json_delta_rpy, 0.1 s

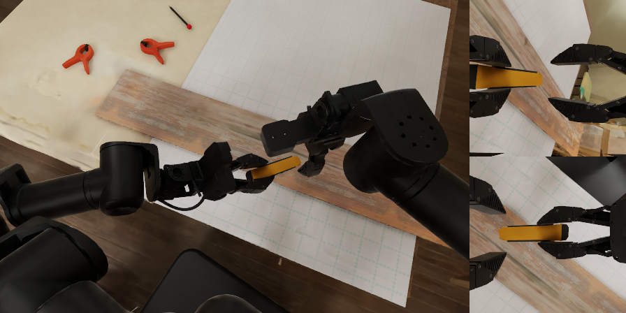R 438 73 181, 2 8 -100, 63 77 8, 60. L 383 125 123, 69 -49 -53, -60 -80 -4, 35. Camera 142 56 792, 32 21 -92, 55 -84 0

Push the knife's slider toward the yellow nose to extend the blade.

{"right": {"position": {"x": 1.4, "y": -0.2, "z": -3.4}}, "left": {"grip": 0.00}}
